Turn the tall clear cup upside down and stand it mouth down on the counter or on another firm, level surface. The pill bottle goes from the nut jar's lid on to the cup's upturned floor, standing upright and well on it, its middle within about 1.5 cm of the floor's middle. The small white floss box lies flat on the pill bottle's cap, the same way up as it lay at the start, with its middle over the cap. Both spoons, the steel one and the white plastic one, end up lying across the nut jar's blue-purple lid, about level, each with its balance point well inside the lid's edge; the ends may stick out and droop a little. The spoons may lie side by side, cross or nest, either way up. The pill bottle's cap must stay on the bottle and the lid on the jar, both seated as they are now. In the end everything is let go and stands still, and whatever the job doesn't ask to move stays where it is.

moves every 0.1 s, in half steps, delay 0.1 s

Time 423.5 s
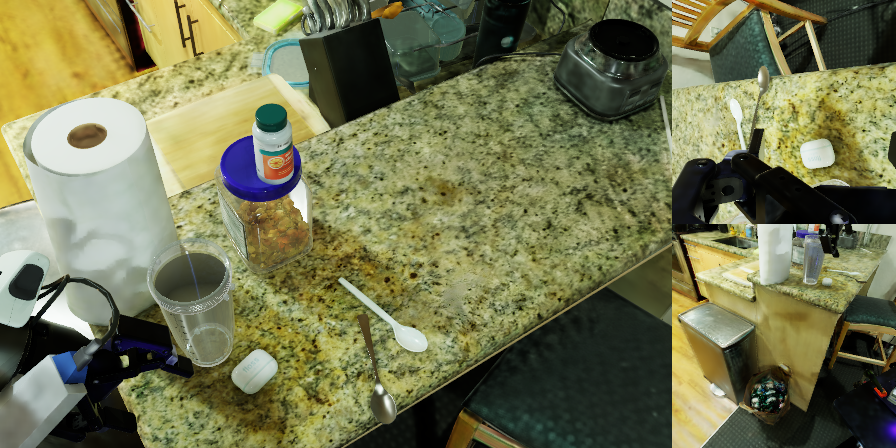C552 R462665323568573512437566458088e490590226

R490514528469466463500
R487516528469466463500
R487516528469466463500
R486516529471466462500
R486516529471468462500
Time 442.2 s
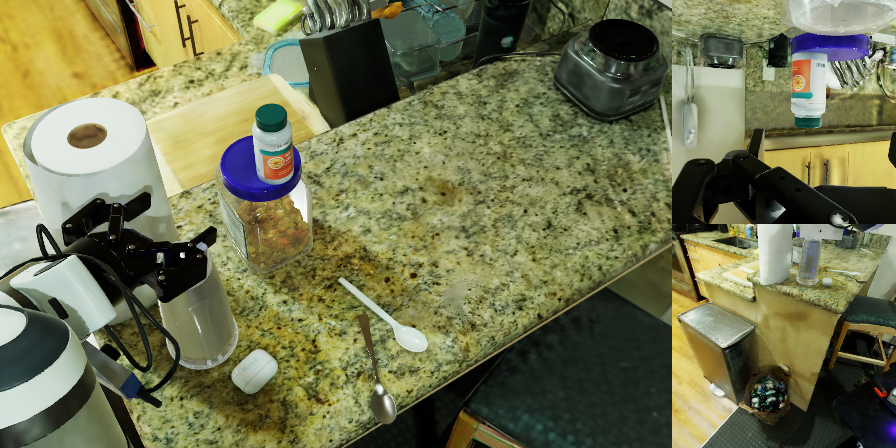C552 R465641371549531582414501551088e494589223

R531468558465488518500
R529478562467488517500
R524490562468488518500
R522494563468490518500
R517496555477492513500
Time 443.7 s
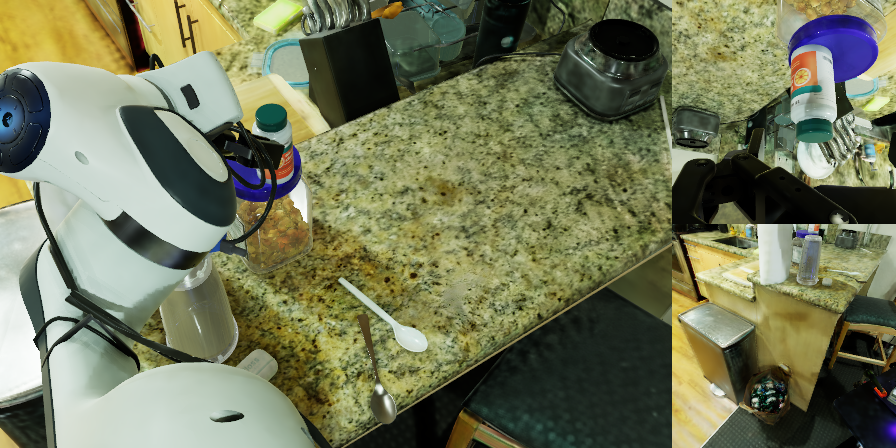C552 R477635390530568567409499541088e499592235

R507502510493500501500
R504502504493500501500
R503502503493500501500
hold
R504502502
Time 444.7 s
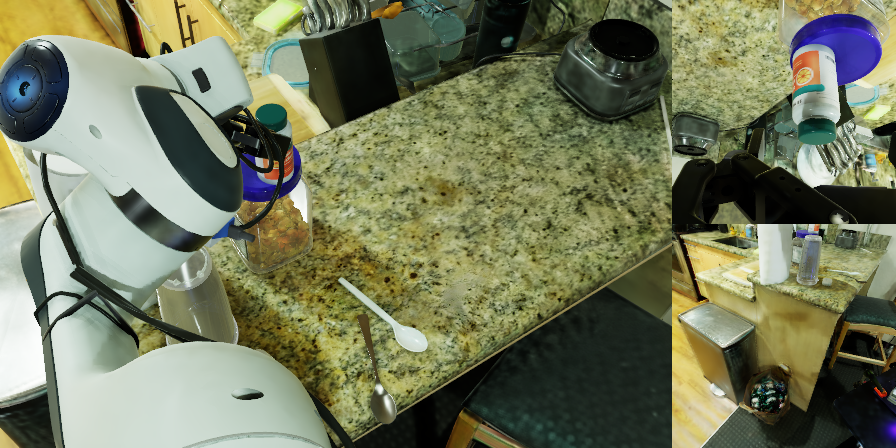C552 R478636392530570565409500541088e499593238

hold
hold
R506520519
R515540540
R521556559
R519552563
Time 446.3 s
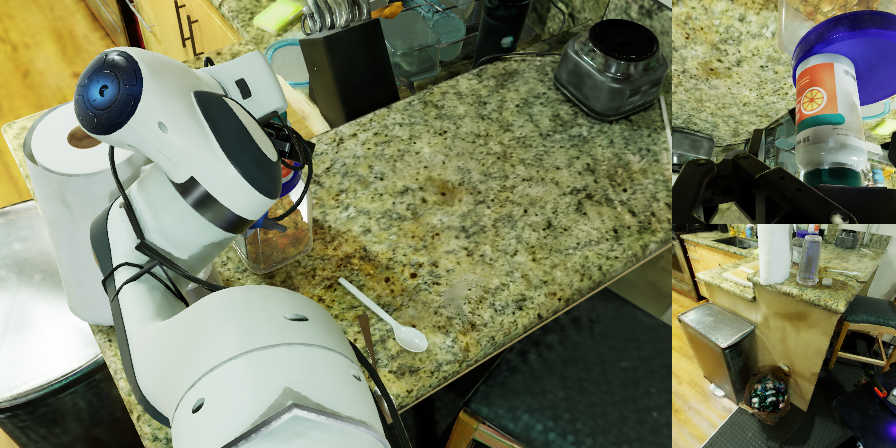C552 R484651405530573562409501542088e501600252

R502506526510498499500
R499502520510500499500
R498498515508500500500
R496496514508500500500
R495494512508500500500
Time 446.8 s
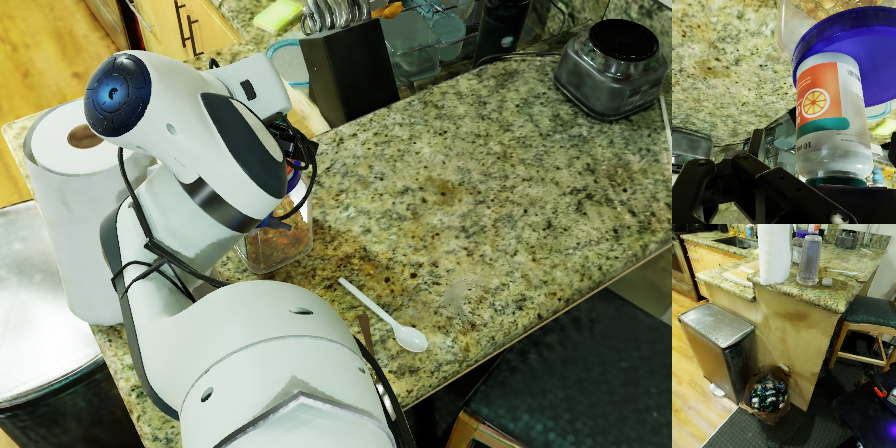C552 R485653407530572562409501541088e501601253

R497496511508500500500
R498498510507500499500
R497500506
R496502501
hold
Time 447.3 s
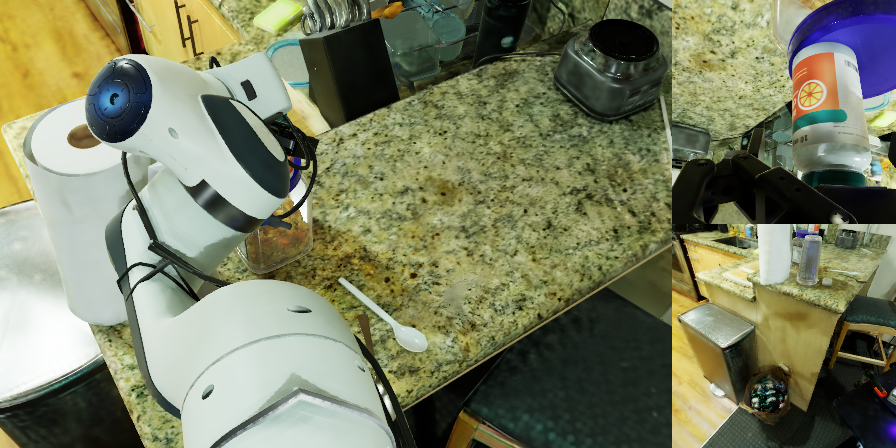C552 R484652409530570565409500541088e501602254

hold
hold
R503500497
R503500497
hold
hold
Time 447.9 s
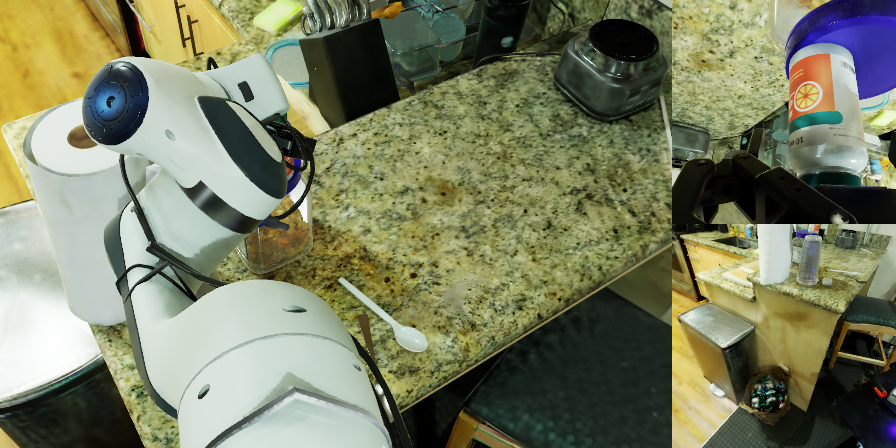C552 R484653409530570565409500542088e501602254

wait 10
R500498497500500500460
R500498497500500500460
R500498497500500500460
R501500499500500500460
R501500499500500500460
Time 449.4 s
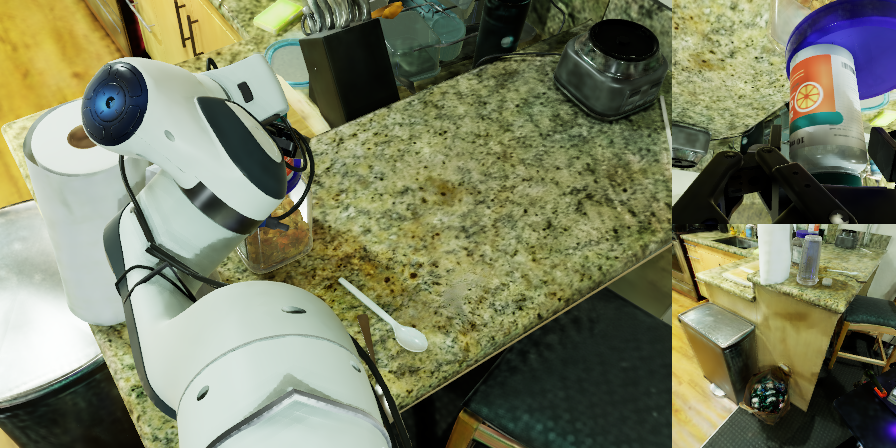C552 R484652408530570565409500541055e501601253

R501502499500500500460
R500502500500500500460
R500502500500500500460
R501490501500500500460
R500478503
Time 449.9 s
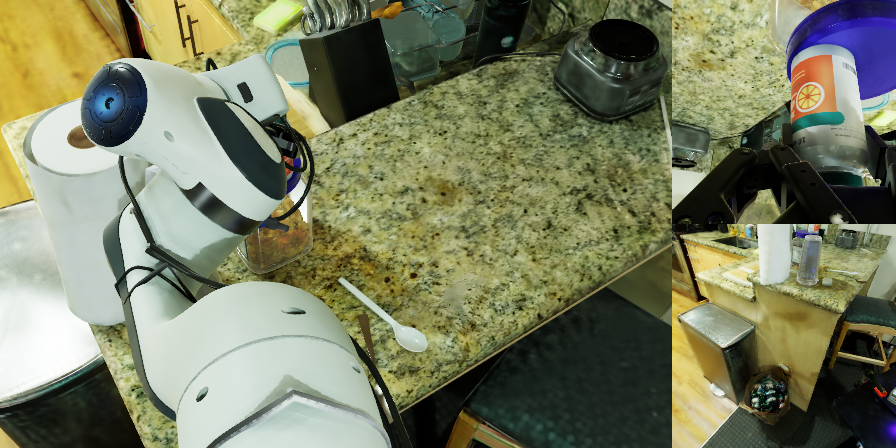C552 R484652408530570565409500541051e501601252

R492456485
R483436467
R469434442
R459444419
R453458403493502501490
R465474416492502500490
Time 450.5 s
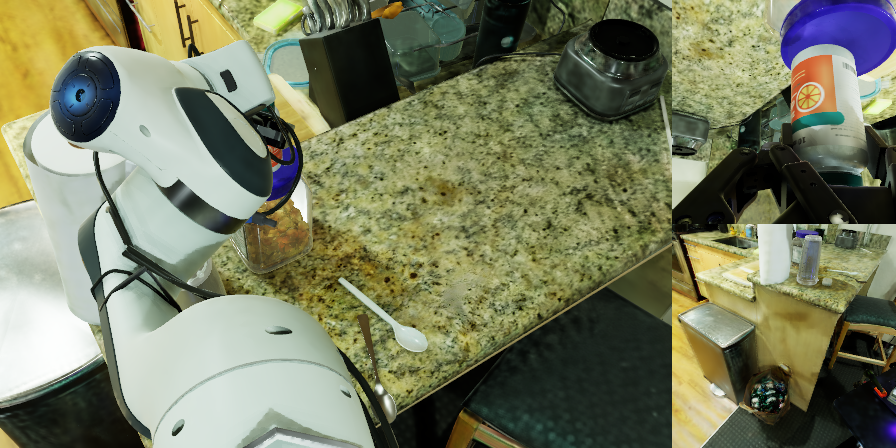C552 R479642401529568567408499540051e500597246

R465486416493504501490
R462494413493504501490
R455498406494504503490
R463498420496504501490
R460498417496506501490
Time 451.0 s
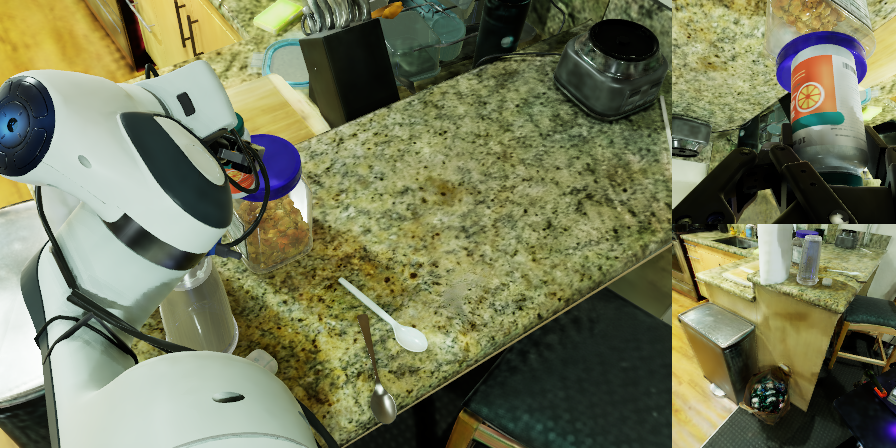C552 R472640388528569567408500539051e498592235

R459502416496506501490
R454506410496506501490
R460504423496504501490
R464506427496504501490
R469508436496504501490
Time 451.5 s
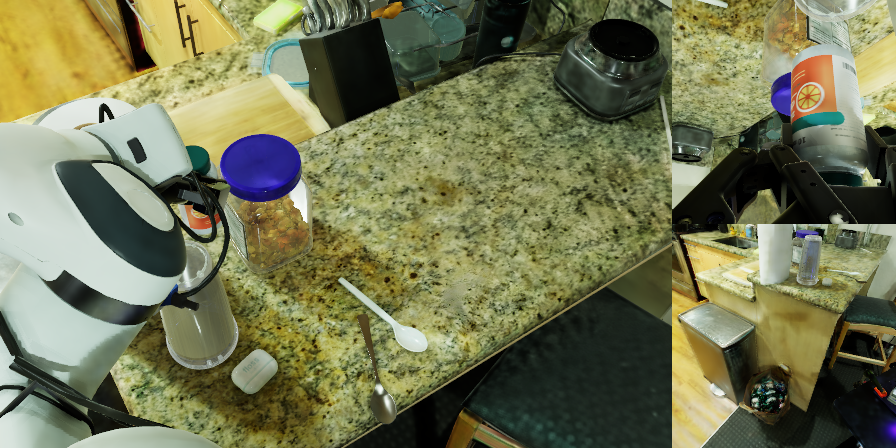C552 R464642376528569567408500539051e496589226

R472510442496506501490
R473508449496504501490
R481502461
R487504474
R494508484
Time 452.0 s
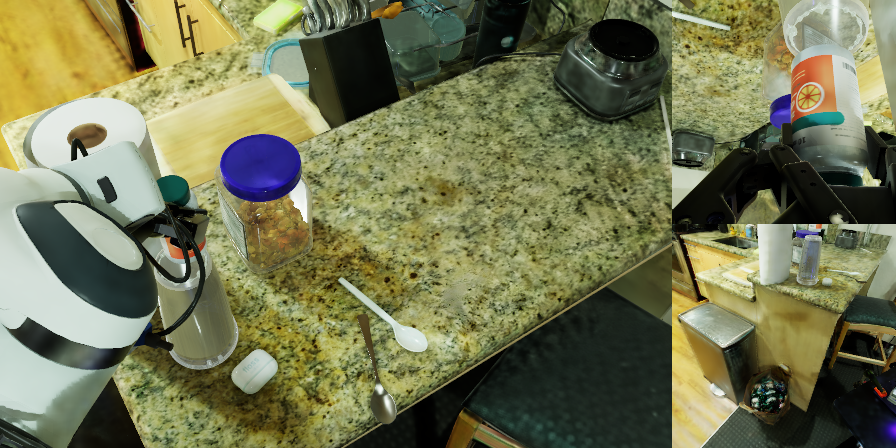C552 R460644369529569566408500540051e496588221

R493512490
R492514494
R492512497
R489510499
R489506502
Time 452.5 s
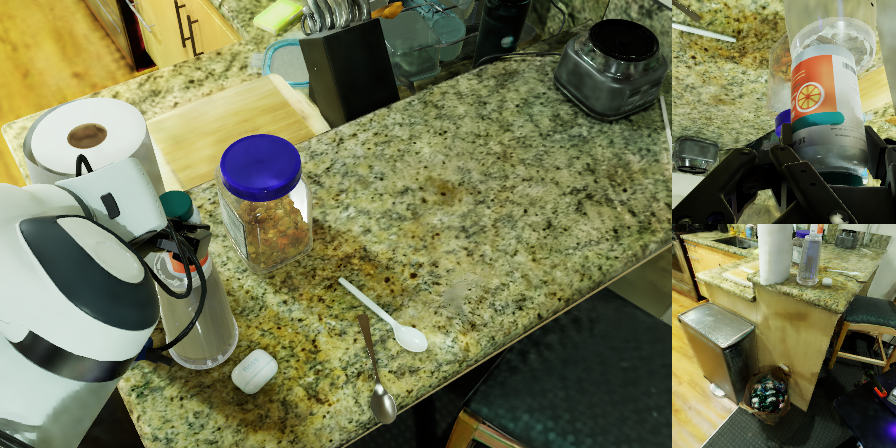C552 R461649367530570565409501541051e496588220

R487502504
R487500504
R487500504
R487500504
R487500504
R487500504
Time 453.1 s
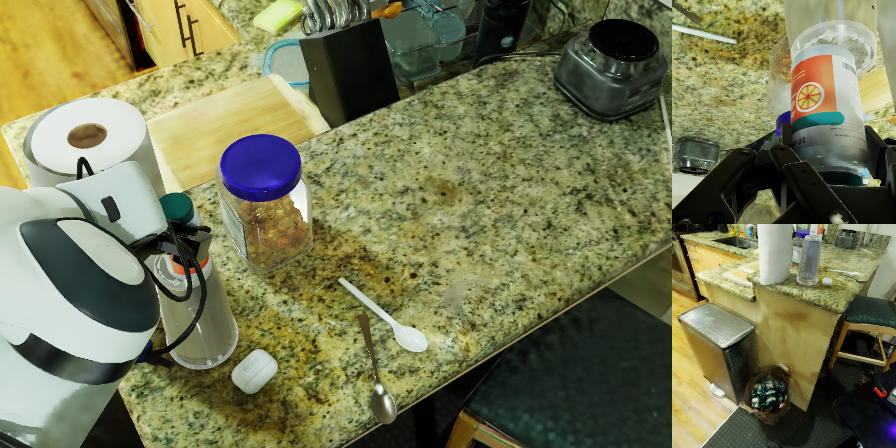C552 R461649367530570565409501541051e496588220

R490500504
R493500504
R494500505
R497500506
R497500506
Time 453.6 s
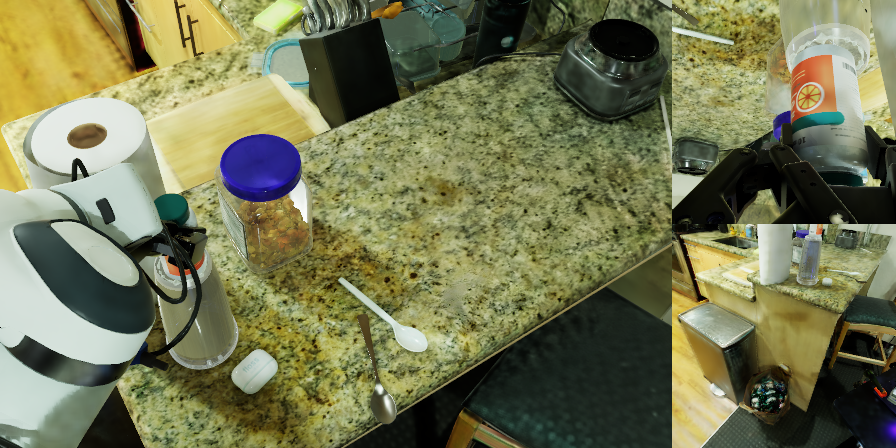C552 R460649367529570565409500541051e496588220

R497500506
R497500506
R498500504
hold
hold
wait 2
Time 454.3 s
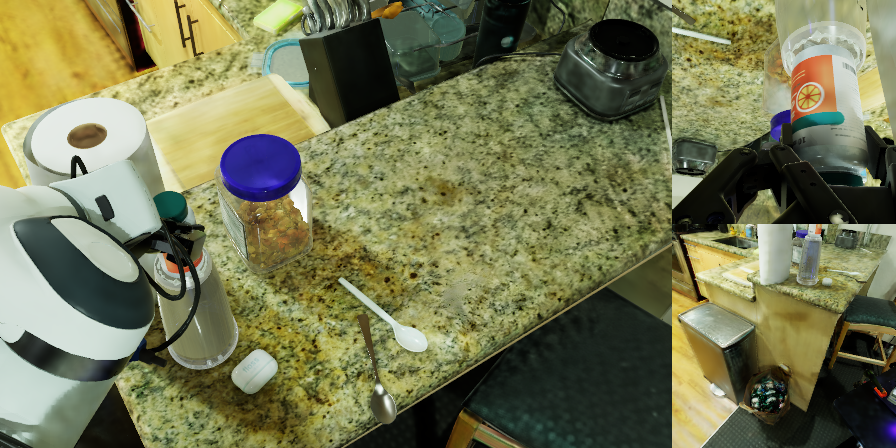C552 R459649368529570565409500541051e495588221

hold
R501500499500502500533
R501500499500502500533
R501500499500502500533
R501498499500500500525
R497480484501500499516
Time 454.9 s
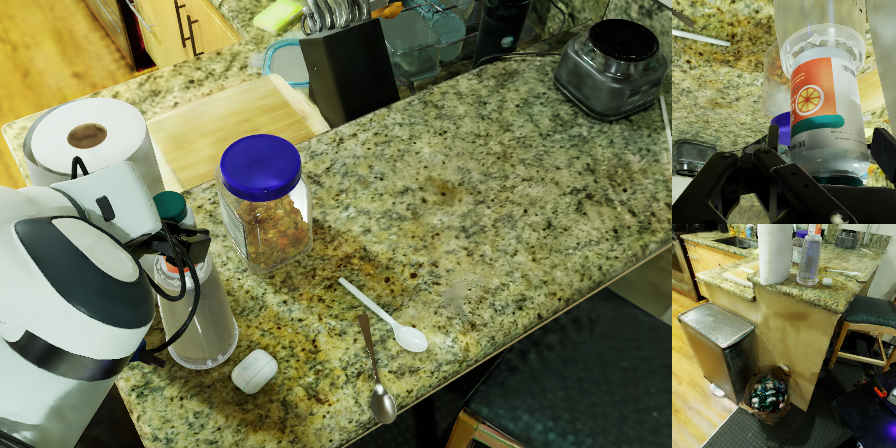C552 R459649368529570565409500541078e495588221

R490464471501500499506
R484452444499498499500
R483444421494496497500
R488450422492494497500
R514482414488486495500
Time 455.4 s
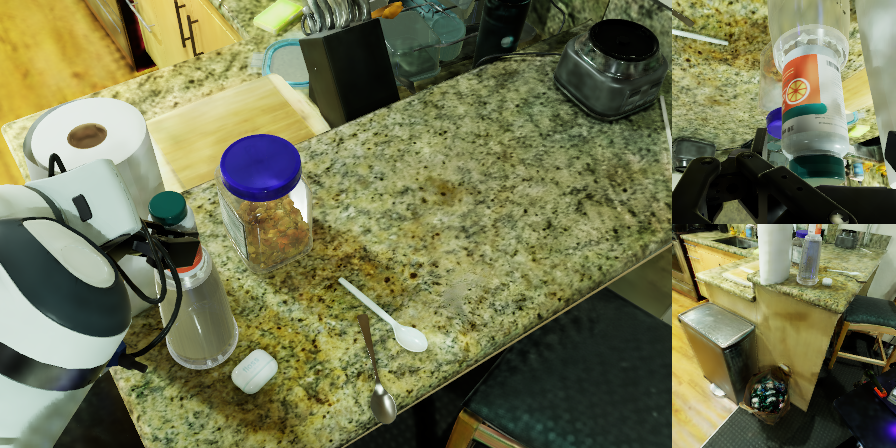C552 R455642362528571565408499540084e495587216

R539516411483480496500
R559544407479476495500
R550536428486480496500
R557540438487478498500
R562544447489476499500
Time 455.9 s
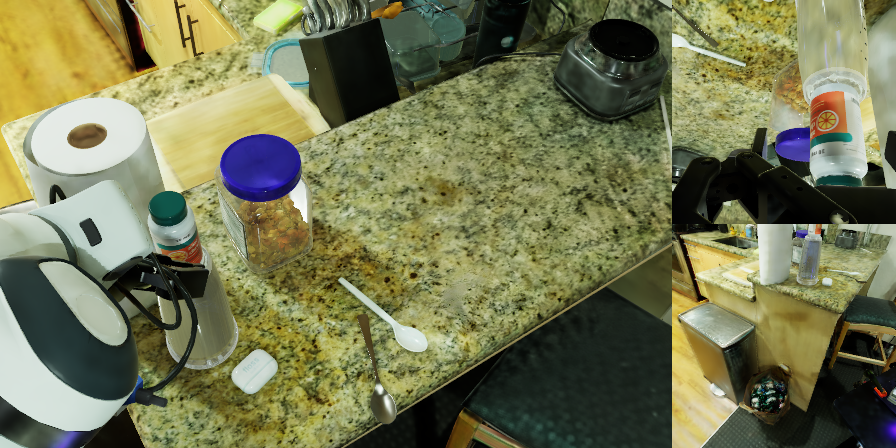C552 R460646351524576560405506531084e497587206

R572554448484472501500
R562542458490478501500
R564542461490478501500
R564544464490478501500
R571552465489474502500
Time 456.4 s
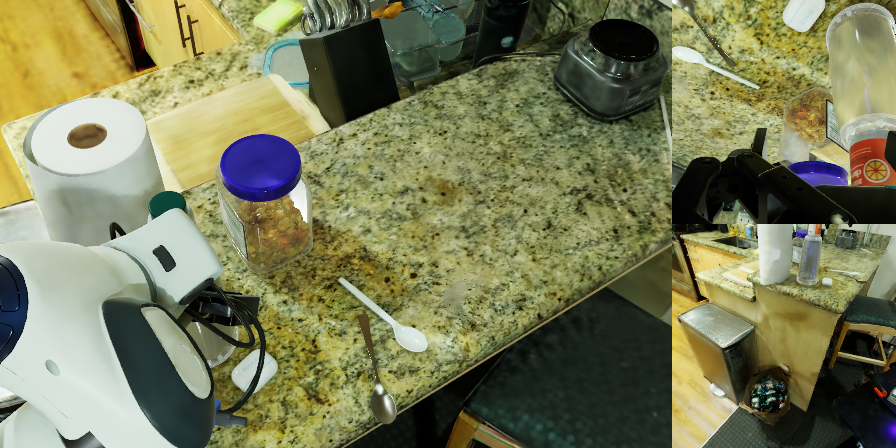C552 R472656346519582555402510519084e500587200

R558540472491480502500
R562540476491480502500
R563540478491478502500
R570546480490476504500
R558536483493482504500
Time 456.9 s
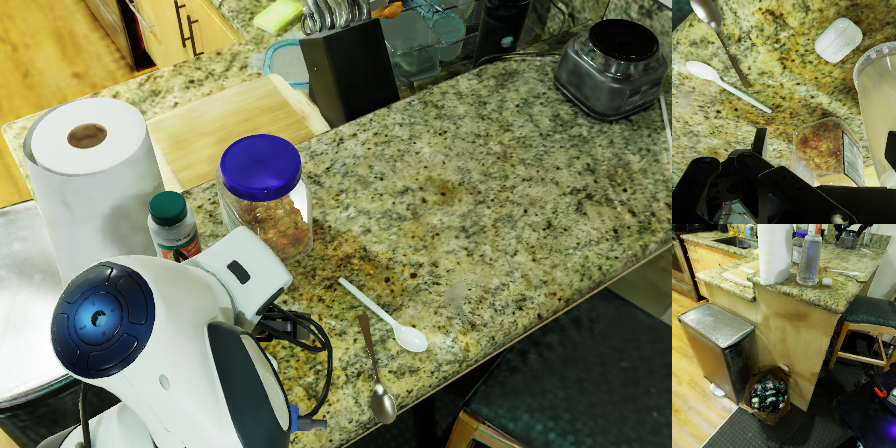C552 R484665343514586549401512507084e503587199

R560538486496482504500
R559540490496480504500
R567548494493480504500
R555538496496484504500
R558542502496484504500
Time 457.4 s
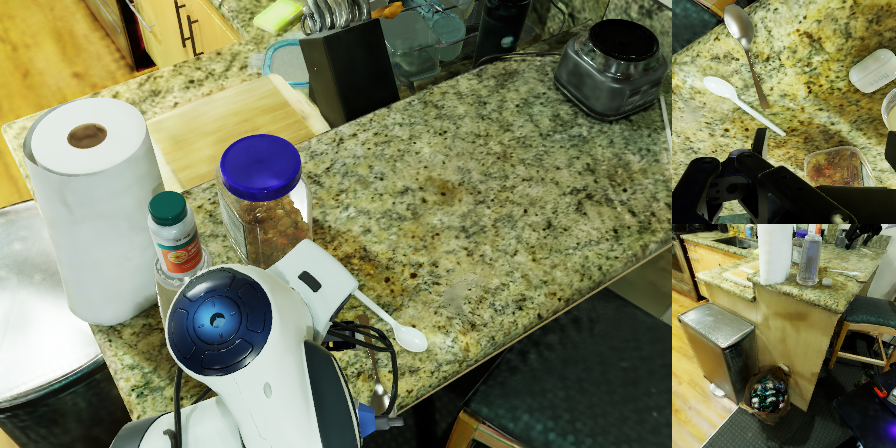C552 R497672342510589544401512498084e505586201

R559544506496482504500
R563548508494482503500
R555540507496486504500
R548536511498488504500
R538528512498488504500
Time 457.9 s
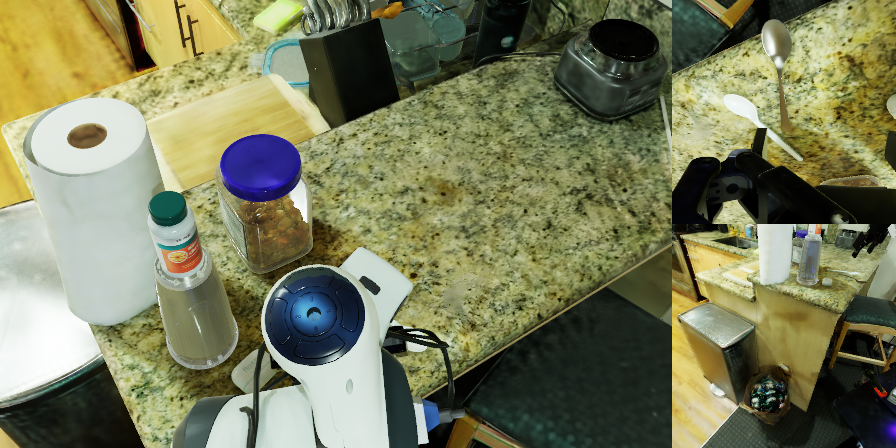C552 R508681343507592539401512490084e507586205

R535524512500490503500
R530518513501490504500
R526512514503492503500
R522508515503494503500
R521506514503494503500
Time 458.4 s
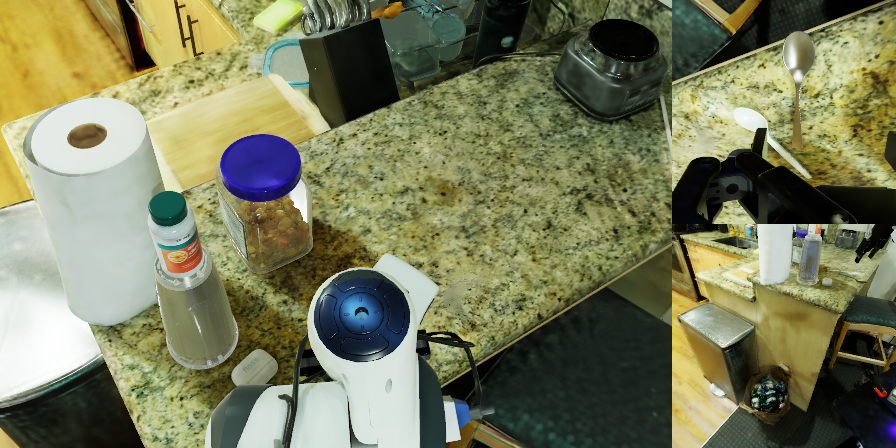C552 R514685344506593537402512486084e508586209

R518504514503494503500
R519504515503494503500
R519504515504496504500
R515502514506496503500
R511498512506496503500
